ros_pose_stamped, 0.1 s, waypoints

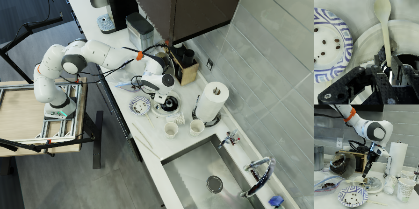R 671 -24 91, -13 26 -96, 91 41 -1, 24. Camera 625 -707 1307, 2 46 -89, 100 -6 0
pose: {position: {x: 0.6712, y: -0.0237, z: 0.0908}, orientation: {x: -0.540, y: -0.829, z: -0.077, w: 0.127}}
gripper: {position: 0.0244}

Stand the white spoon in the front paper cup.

pose: {position: {x: 0.6731, y: -0.0117, z: 0.0910}, orientation: {x: -0.535, y: -0.827, z: -0.094, w: 0.145}}
gripper: {position: 0.0236}
